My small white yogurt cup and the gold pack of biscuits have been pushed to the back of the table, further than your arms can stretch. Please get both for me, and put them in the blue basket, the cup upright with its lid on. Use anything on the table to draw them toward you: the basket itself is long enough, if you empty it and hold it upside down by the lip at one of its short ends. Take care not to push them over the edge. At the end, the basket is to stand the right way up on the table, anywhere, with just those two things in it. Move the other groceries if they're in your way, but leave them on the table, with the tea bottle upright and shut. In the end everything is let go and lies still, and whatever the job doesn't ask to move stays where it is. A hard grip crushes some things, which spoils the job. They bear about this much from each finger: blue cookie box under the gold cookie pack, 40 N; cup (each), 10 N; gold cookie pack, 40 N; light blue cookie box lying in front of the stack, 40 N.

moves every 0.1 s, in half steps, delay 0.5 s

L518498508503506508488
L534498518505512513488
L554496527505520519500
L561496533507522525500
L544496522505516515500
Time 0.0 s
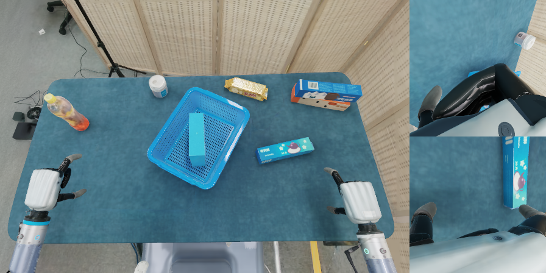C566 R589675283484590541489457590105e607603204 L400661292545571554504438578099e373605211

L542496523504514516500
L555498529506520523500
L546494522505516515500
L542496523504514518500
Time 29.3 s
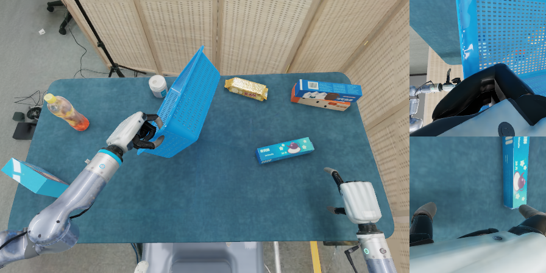C566 R589675283484590541489457590105e607603204 L466635312585552505496497600002e380596231

L470472504485486465500
L470478500485486465500
L470482498487486464500
L471488496488486462500
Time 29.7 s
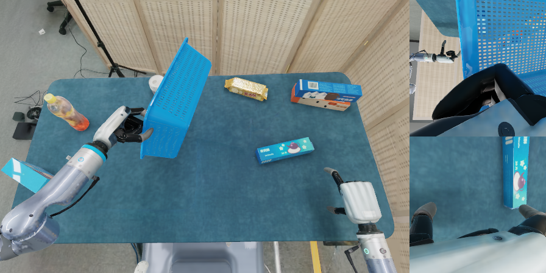C566 R589675283484590541489457590105e607603204 L460627313595531508489510599002e376592226

L472492493488488462500
L471498491488486462500
L469502492490484461500
L471508489490484461500
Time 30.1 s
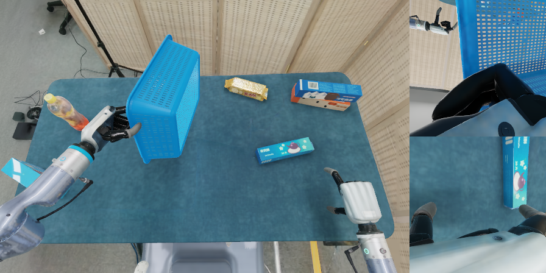C566 R589675283484590541489457590105e607603204 L454622314598508517482523596002e374594219

L470508487491486463500e503550456
L472508487491486463500e507548455
L470508487493484462500
L470510487492484460500
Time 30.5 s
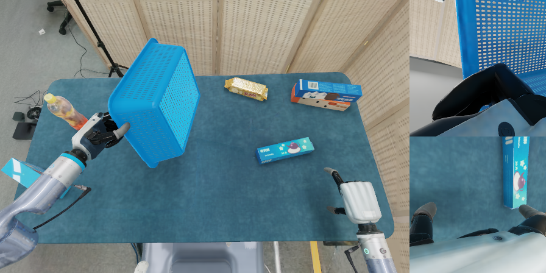C566 R589675283484590541489457590105e607603204 L448621313596487526480533592002e372601212

L470508487492484460500
L472506487492484460500
L472506487492484460500
L470508487492484460500
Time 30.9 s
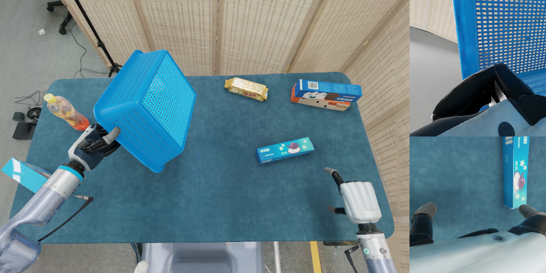C566 R589675283484590541489457590105e607603204 L441623311586466538479544587002e373611204

L470506487492484460500
L470506487494484460500e521526465
L470506487495484462500
L474510486493486464500
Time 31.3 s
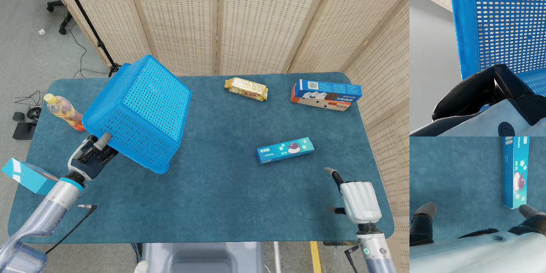C566 R589675283484590541489457590105e607603204 L434626309566447552482556581002e378623194

L476506487493486464500
L487502492496492476500
L487498494497494480500
L485498493496492478500
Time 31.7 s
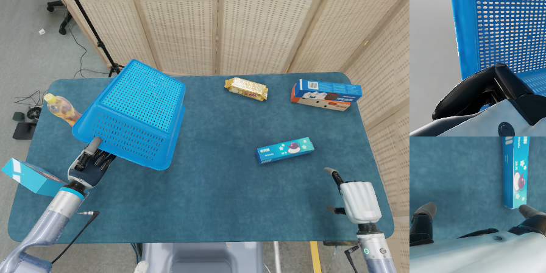C566 R589675283484590541489457590105e607603204 L426628307544435562488565575002e383629187

L487500494497492480500
L490500495500494481500
L494496496500496487500
L494498496500496487500
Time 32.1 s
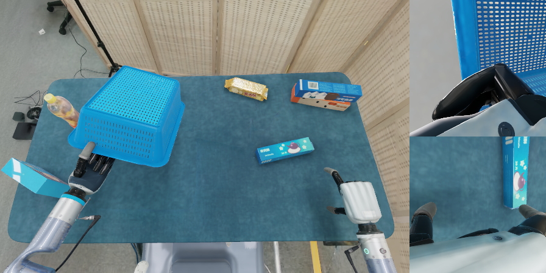C566 R589675283484590541489457590105e607603204 L422630306528432568494569572002e387632183

L492498494499494485500
L490498495498494484500
L495496498500496487500
L501494497502500493500
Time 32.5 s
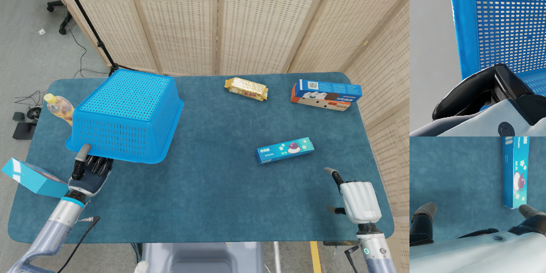C566 R589675283484590541489457590105e607603204 L419631305517431571498572570002e389634181

L504494499
L504494499
L502496499
L502496499
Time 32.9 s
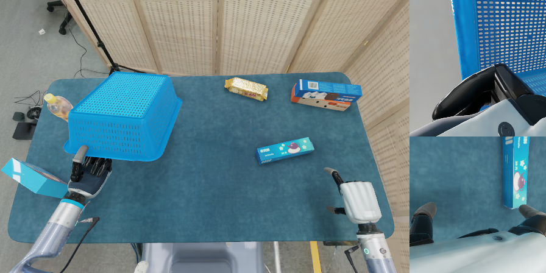C566 R589675283484590541489457590105e607603204 L417632304508432573501573568002e391635179

hold
hold
hold
hold
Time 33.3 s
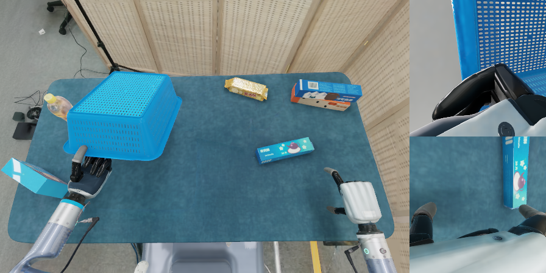C566 R589675283484590541489457590105e607603204 L417631304507431572502573569002e391635179

R493496505497502510464 L503500526498500501500
R486490509496502518464 L505502556496500501500
R483486512495502523489 L509500571497500503500
R483486512495504523500 L507500574497500503500
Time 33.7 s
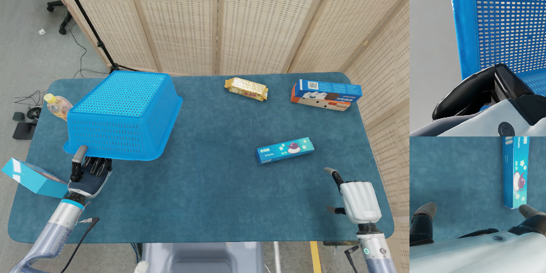C566 R589675283484590541489457590105e607602204 L417631304507431572502572569002e391635181

R483486512495504523500 L507500574494502502500
R489490510497502516500 L506498547
R491490510498502513500 L504498547
R484488510497504520500 L504502564497500503500
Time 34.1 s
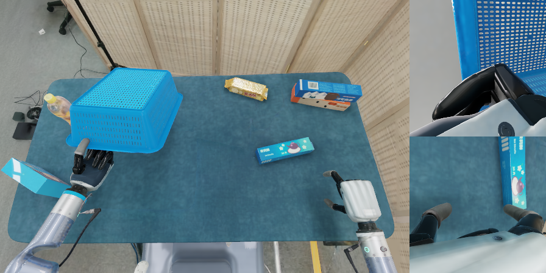C566 R587674284476589539494458591069e607601205 L417632311507433573502574568002e390636187

R483486512495504523500 L506498575495500504500
R489490510497502516500 L507496549
R489490510497502516500 L505498549
R484488510495502521500 L504502564496500501500
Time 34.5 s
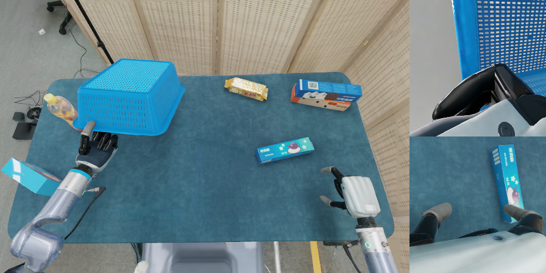C566 R584671286464585537502461592069e607599206 L419632323508435575502576565002e388636201

R483486512495502523500 L506498575495500504500e501462574
R490492508498502513500 L504494547e499470549
R486490509497502516500 L504512541499502503500
R479486514494504525500 L505536549496500501500
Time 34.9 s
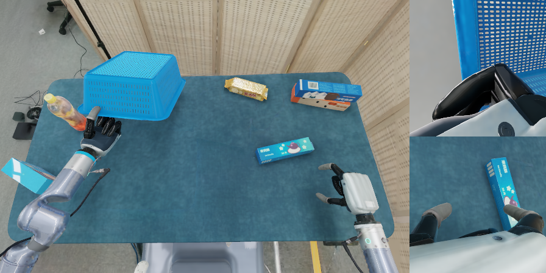C566 R581669288452580536510464593069e607598207 L420633336509437577500578563002e388633215

R481486513495504523500 L504536545
R483486512496504525500 L506548528496500501500
R479484514494504530500 L505562515
R483486512495502521500 L503556508
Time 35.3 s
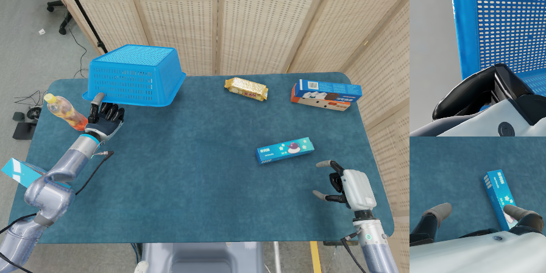C566 R578667290441573535517469594069e606596208 L420634347510439579500579561002e390629225

R481486513495502521500 L503556508498500501500
R479484514494504530500 L505562509498502501500
R483488512495504523500 L505554507
R481488513496504525500 L499528485
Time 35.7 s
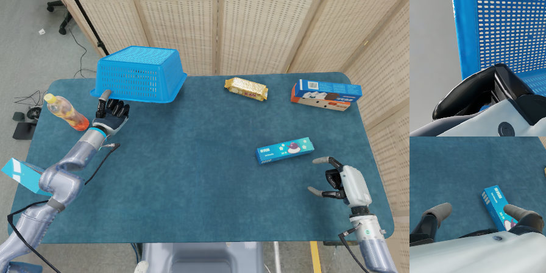C566 R574664292429561534525477594069e606595209 L420645354510441580499581559002e393629230

R474482516493504534500 L499514462
R468480518492504537500 L496512448
R471480519492504537500 L496508446
R474482518493504532500 L495504438496498499500
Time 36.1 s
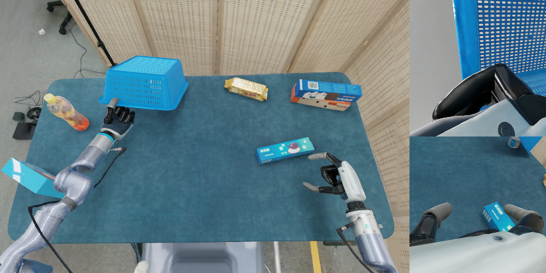C566 R571662294421551533530485594069e606594210 L421655355511442581499581558002e396632230

R476484515496504529500 L493502428
R481486511495504523500 L493502439
R478490510495504523500 L494502441e480500445
R476486511495504527500 L495500432e480496439
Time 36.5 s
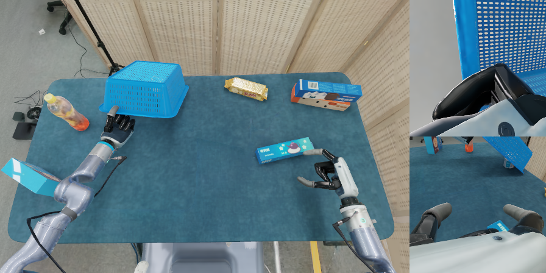C566 R566659297412532534536498593069e606594212 L420657348511442581499581559002e395635223

R478490510496504525500 L496500436
R476490509496504525500 L494502436496500501500
R474490509497506529500 L494500430
R476490509498504524500 L493502439
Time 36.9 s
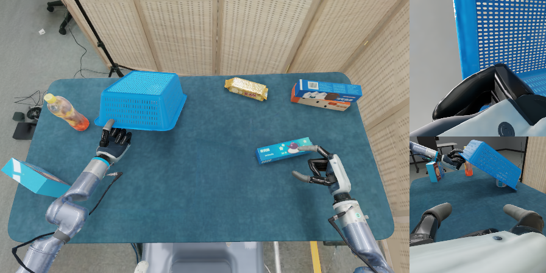C566 R562656300408513537538510592069e605595213 L419657334509443582499582557002e393639209

R475492507497506527500 L493502439
R471490508497508529500 L493500432
R472492506498506524500 L494502441
R472492506499506526500 L493502439
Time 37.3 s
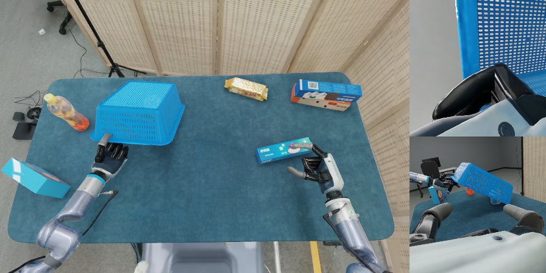C566 R557654302408496540539520590069e605597214 L418657320510444582499582557001e390638197

R470492506498508530500 L494500430
R472494506498508524500 L494500443
R470492504499510528500 L499484490
R462492505500512534500 L501466527
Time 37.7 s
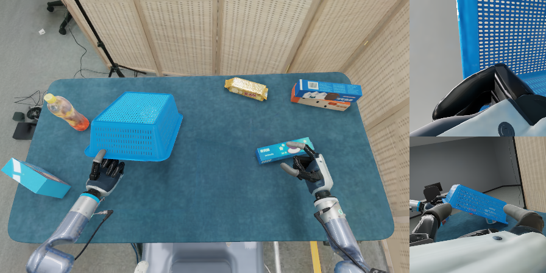C566 R553652303412483544538528588069e604602215 L417657309510444582499583556001e390636185

R461494503499510532500 L505442532
R467494503499510528500 L508430523505502502500
R472494504499510526500 L509424520507502502500
R482496502500506517500 L507452513
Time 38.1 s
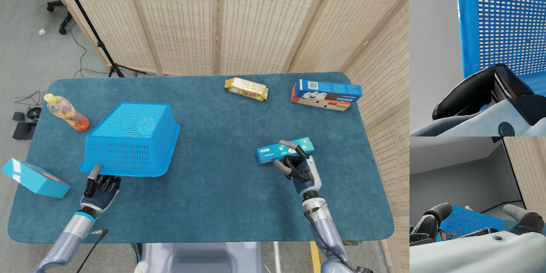C566 R547651305421466550538537585069e602609216 L416656298510445583499583556001e390633176

R482496502500506517500 L524462515505502502500e495504527
R478496504499508522500 L542460521506502500500
R469496503499508526500 L556450525508504499500
R471494502501508525500 L564468524506504500500
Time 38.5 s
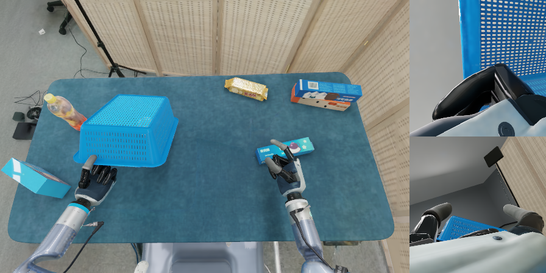C566 R541650305432452555536544582069e599618217 L416645303510444582499582557001e387632181

R471494502500508523500 L570488524
R474496503500508523500 L576496522
R482498504500506517500 L553496513501502497500
R482498502499506515500 L553496513503504497500
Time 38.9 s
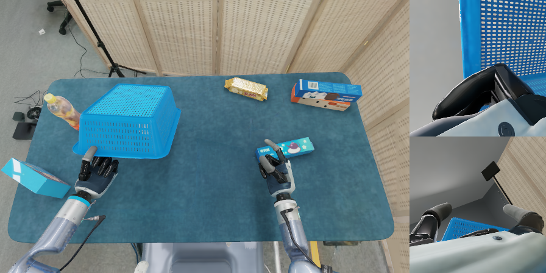C566 R536650306444442559533550580069e594626218 L423636307510441580499580560001e388634189

R478496504499508522500 L560498519e522512549
R472496504499508526500 L576500522504502499500e524510561
R482496502499506515500 L553500513
R484496502499506515500 L552502513
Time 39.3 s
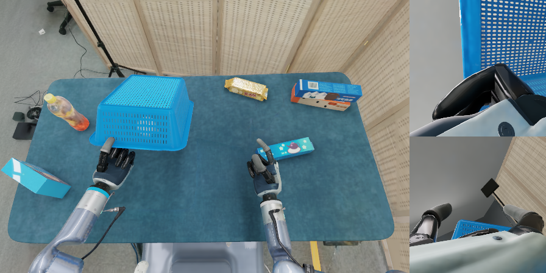C566 R531649306455435562529555578069e588633219 L434635311511439579499579561001e394641198

R480498503499508520500 L558500520503502501500e526502554
R472498504498508524500e455520523 L575498520e527498563
R482498502499506515500e472504527 L552498513
R479496501501506515500 L550500514
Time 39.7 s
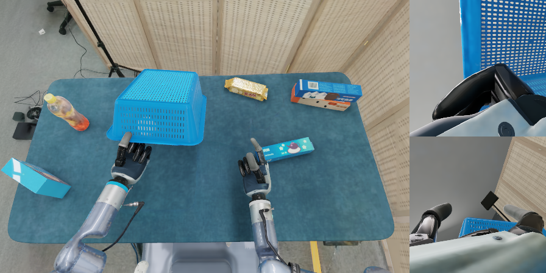C566 R526648306469430564525559577069e581640220 L447634315512437577501578563001e400644208

R475498502499508522500 L558500520504500501500e530492553
R469494503500506523500 L571498521e531486561
R482496502499504515500e474494533 L552498513504504505500
R477494506500506517500e462490543 L540498511
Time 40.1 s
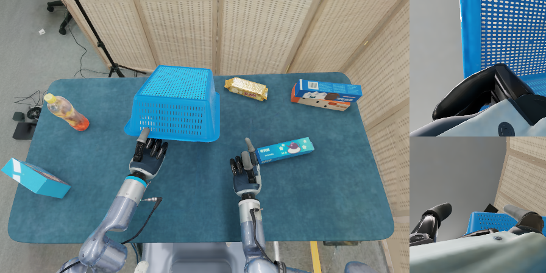C566 R522647307482427566521563575069e573644222 L458634318513437576502577564001e405645218

R465490510500508517500 L538498512e517482543
R463490509499506520500 L540496511e513474548
R479494506498504513500e470490530 L524494508504502505500
R486494509e482478538 L508496504
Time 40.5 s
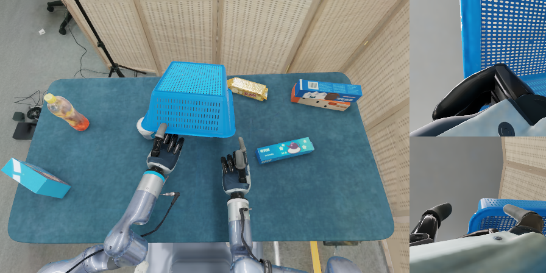C566 R518647307496426567515566574069e566646225 L469635322513435575503576565001e411644227

R483488512 L499496503e487476524
R485490512 L498494501e484468531
R489492510e486478533 L501494502504500505500
R490494508e488470538 L499494503
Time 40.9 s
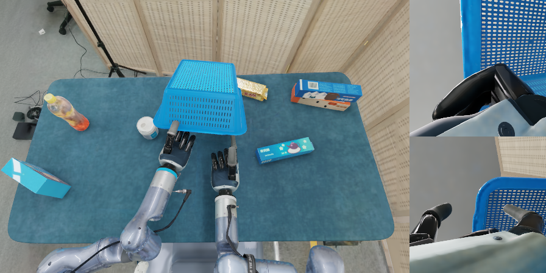C566 R513646309509427568510568573069e558645230 L476635324513435575503576565001e413641233

R488490508502500499500 Le489474523
R488494508 Le485468529
R490494508e488476526 L502496499
R493498505e492478524
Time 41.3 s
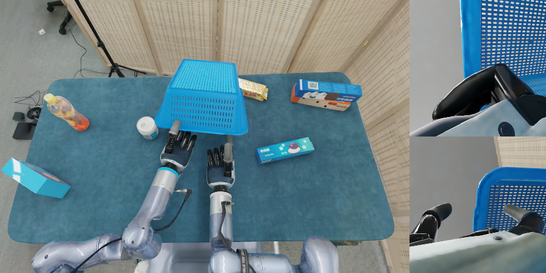C566 R510644311509427567510568573069e556642235 L476635324513435575503575566001e412638236

R497496503
hold
hold
hold
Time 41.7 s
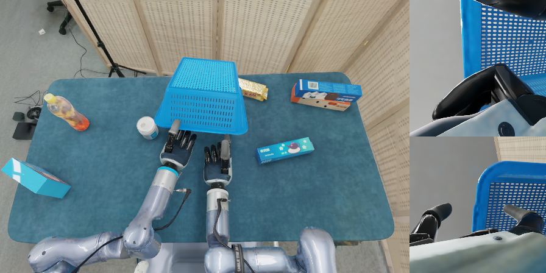C566 R508643313509427567510568573069e554639240 L476635324513434574503575566001e411635239

hold
hold
hold
R501498504501498502500
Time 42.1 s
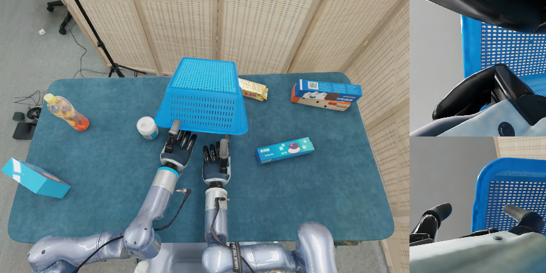C566 R508642313509426567510568573069e553636242 L476634324513434574502575566001e411635239

R501494510499496503500
R502494512499496503500
R503492514499496504500e510472522
R503496508e504470524
R498492507
